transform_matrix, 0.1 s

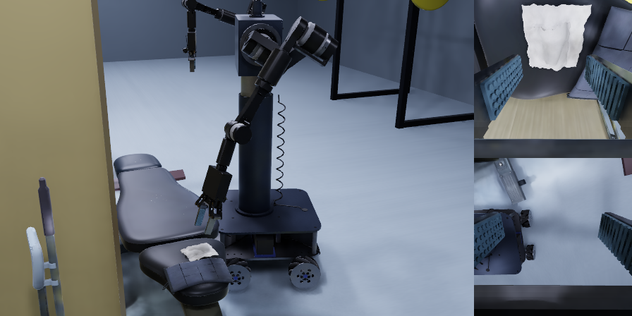R 350 -502 405, 1 1 -100, -3 -100 -1, 84. L 284 709 93, 30 16 -94, -47 88 0, 61. Base. Camera 244 2210 888, -5 -94 -34, -100 5 0
right matrix: 1.000 -0.030 0.006 0.350 -0.030 -1.000 0.006 -0.502 0.006 -0.006 -1.000 0.405; gripper: 0.084
left matrix: -0.828 -0.473 0.302 0.284 -0.444 0.881 0.161 0.709 -0.342 0.000 -0.940 0.093; gripper: 0.061
base: 0.000 0.000 0.000

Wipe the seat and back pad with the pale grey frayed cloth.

right matrix: 1.000 -0.031 0.007 0.350 -0.031 -1.000 0.005 -0.502 0.007 -0.005 -1.000 0.405
left matrix: -0.826 -0.476 0.301 0.283 -0.446 0.879 0.166 0.712 -0.344 0.003 -0.939 0.091; gripper: 0.064
